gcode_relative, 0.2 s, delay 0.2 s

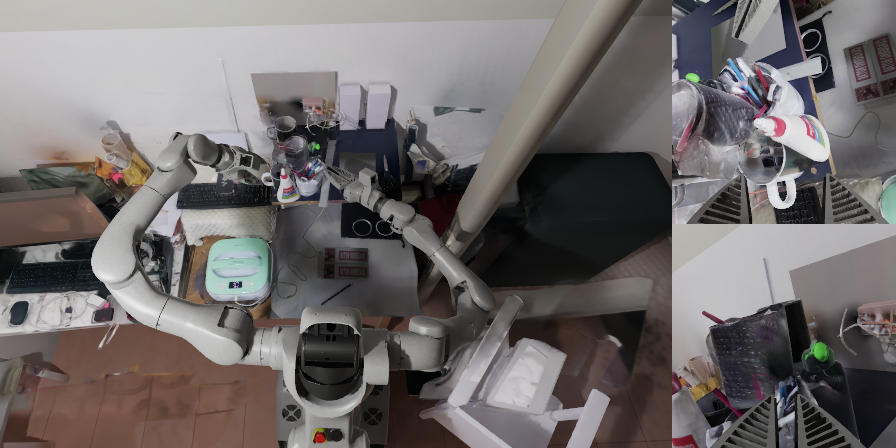R 670 36 488, 65 75 -11, 72 -65 -24, 13. L 593 261 567, 41 -34 -85, -87 12 -47, 58. Camera -183 -16 1597, 49 1 -87, 3 -100 0

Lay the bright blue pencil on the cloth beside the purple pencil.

T1 G91 G1 X5.7 Y7.0 Z-0.7
T2 G91 G1 X0.0 Y0.0 Z0.0 A0.0 B0.0 C0.0 S59.8
